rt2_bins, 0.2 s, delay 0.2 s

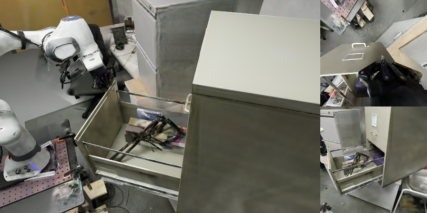R 459 -42 395, 17 -11 -98, 69 72 4, 0. Camera 391 -798 1022, 28 64 -71, 91 -41 -1

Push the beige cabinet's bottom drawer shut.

0 146 113 128 121 121 128 255
